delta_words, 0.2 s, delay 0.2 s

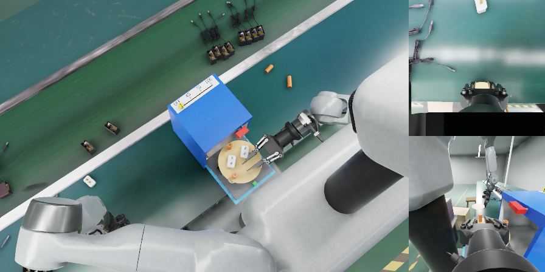R 152 1050 212, -77 34 -54, -58 0 81, 26. L -272 1230 1, 13 98 -18, 81 0 58, 47. Camera 1242, 1 96 28, 100 -1 0

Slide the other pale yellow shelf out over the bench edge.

R right 9 down 2 away 9 tipaway 2 cw 1 tipright 1 close 1 L right 1 up 11 away 1 tipaway 1 tipright 1 open 1
